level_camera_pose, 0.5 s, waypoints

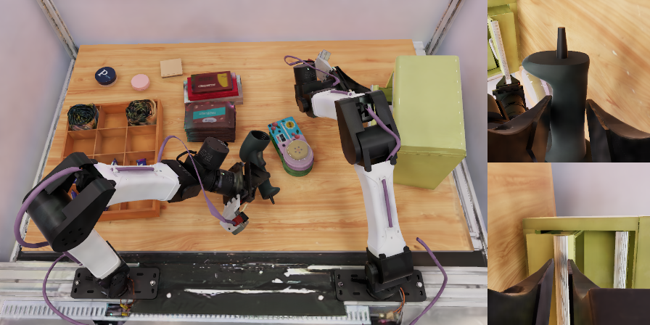R 309 863 695, 87 18 46, 24 -97 -7, 14. L 14 861 424, 81 58 1, -58 81 -11, 35. Camera 936, -3 88 48, 100 3 0
R577716424587518546524403493014 L504715356581558501442581489035

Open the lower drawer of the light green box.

R575716424586520548526404494040 L504715356581558501442581489000
